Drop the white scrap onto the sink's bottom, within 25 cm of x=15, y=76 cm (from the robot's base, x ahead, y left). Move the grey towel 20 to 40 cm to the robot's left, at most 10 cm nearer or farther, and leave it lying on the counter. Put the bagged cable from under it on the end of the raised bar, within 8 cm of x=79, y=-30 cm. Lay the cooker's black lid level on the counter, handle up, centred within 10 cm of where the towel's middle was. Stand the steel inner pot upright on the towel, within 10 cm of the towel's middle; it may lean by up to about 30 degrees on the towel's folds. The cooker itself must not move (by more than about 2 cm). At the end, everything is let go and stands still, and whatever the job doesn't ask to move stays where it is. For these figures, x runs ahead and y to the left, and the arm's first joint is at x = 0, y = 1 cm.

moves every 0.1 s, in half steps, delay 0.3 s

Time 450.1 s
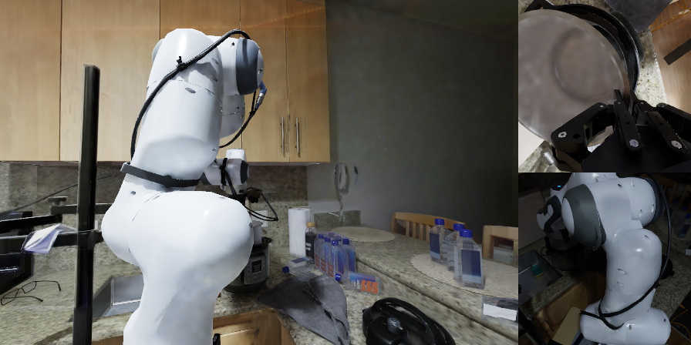C498 R477556473501597524485524404011e476443352

R503396495510494494490
R503410495505494494490
R503424495500494496490
R502446496500496496490
R501460503
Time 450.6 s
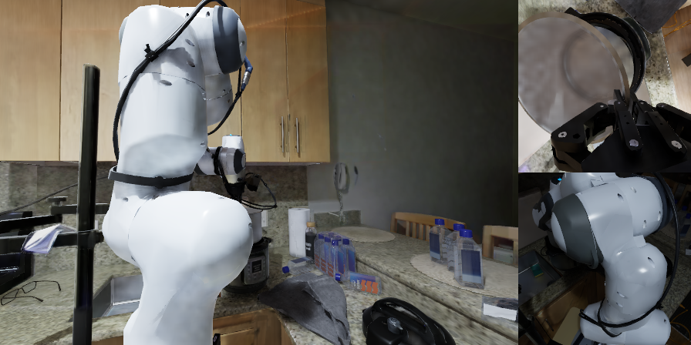C498 R477541473504593536485536408010e468439341

R502470505
R501476507
R501476507
R501476507
R499476506
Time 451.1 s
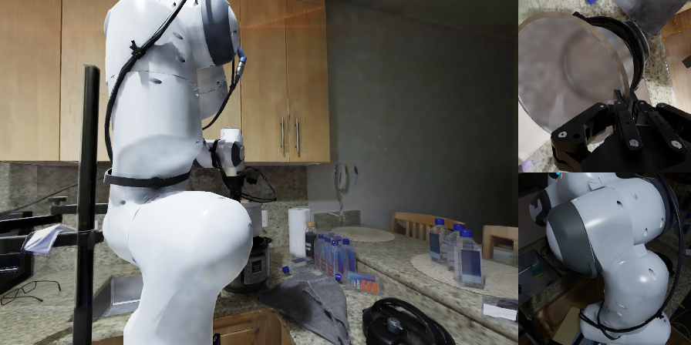C498 R477536472505593536486537408010e466438337

R497480505
R497488505
R498496504
hold
R500504500
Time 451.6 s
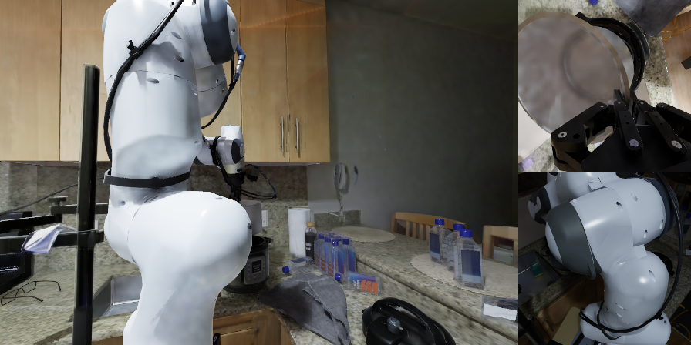C498 R478533472505593536488536408010e465438337

R500504500
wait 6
R513504491499502502490
R527504482499504502490
R555504465500510500490
R577504449499514497490
R599500431499518497490
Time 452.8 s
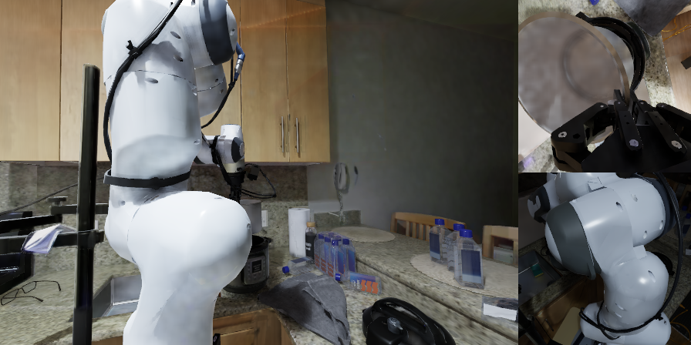C498 R478533472504593536487536408010e465438336

R611498417500520496490
R617494409502522496490
R617494404502522496490
R615494403502522496490
R613494404502522496490
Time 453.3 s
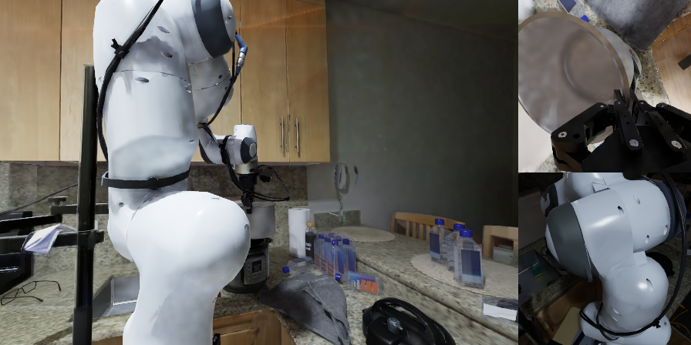C498 R493535465506594534478535409010e464438333

R612496406502522496490
R609498407502522496490
R608508409502522496490
R606516412502520496490
R598534419502518496490
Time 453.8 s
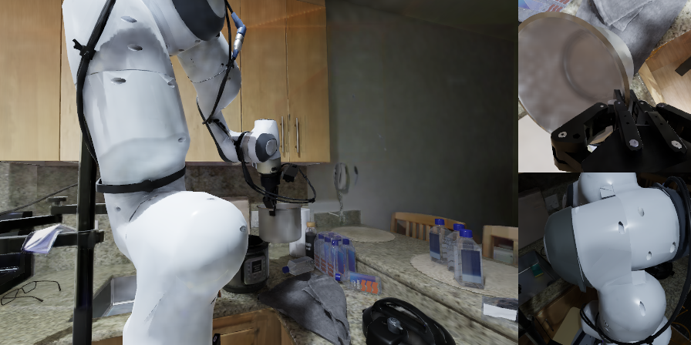C498 R519535448512594533464535413010e462437327

R594550428502516496490
R578572443504510496490
R567592455504506496490
R554608469504502497490
R546616474
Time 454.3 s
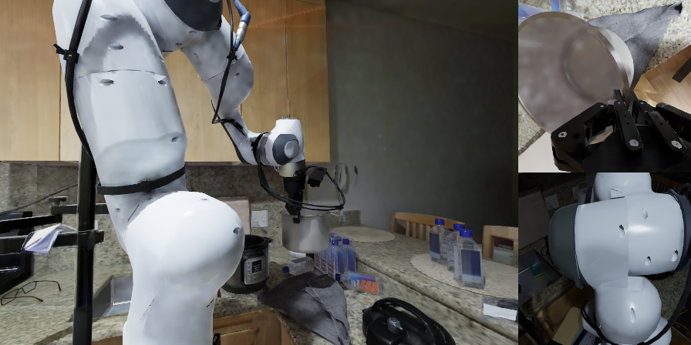C498 R538541433516594530455534417010e464437326

R537614485
R529610490
R519602498
R513596502
R507576504503500495490
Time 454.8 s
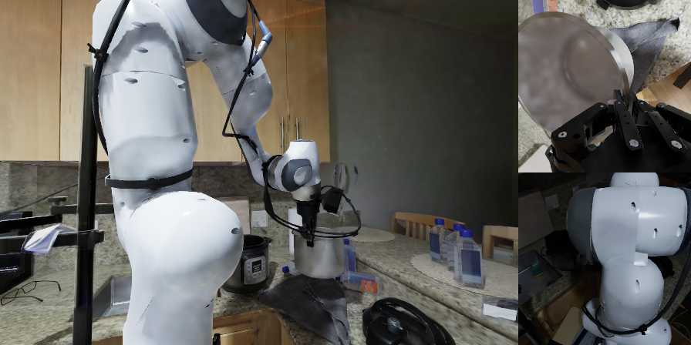C498 R545559427515594530454534418010e473438333

R504560506503500495490
R499546506503500495490
R499536506503500495490
R499530506503500495490
R499528506503500495490
